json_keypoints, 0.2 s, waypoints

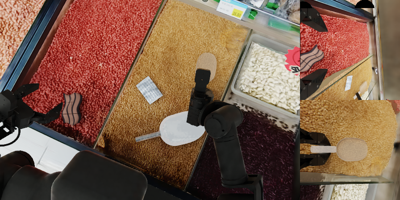R 516 -162 15, 55 -1 -84, 17 -98 12, 22. L 272 345 130, 79 -22 -57, -28 -96 -2, 108. Camera 134 -78 1083, 24 9 -97, 36 -93 0
{"right": {"points": [450.4, -161.6, 115.0, 512.9, -141.8, 12.4, 519.8, -182.6, 17.2]}, "left": {"points": [177.1, 371.1, 198.6, 254.1, 283.6, 128.7, 289.6, 406.3, 131.0]}}

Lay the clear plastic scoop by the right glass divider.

{"right": {"points": [455.6, -161.3, 145.6, 520.6, -151.5, 44.7, 523.9, -171.1, 46.9]}}
